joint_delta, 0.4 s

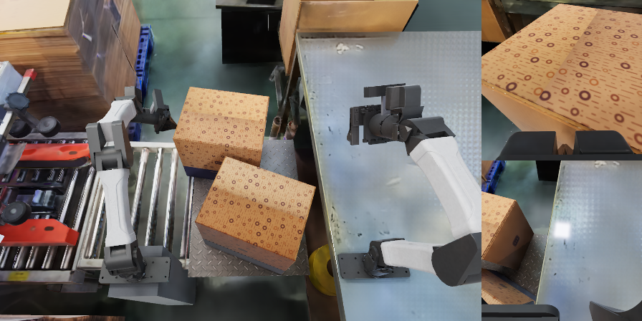R joints 6 75 71 -45 0 0, 324 -315 525, 66 7 -75, 11 -99 0, 74. L joints 7 155 125 -47 58 74, 544 293 276, 22 -83 -52, -97 -26 1, 0. Camera -122 46 1212, 48 -1 -88, -2 -100 0

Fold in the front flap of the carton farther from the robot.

R500500500500500500499 L516492392530558591500
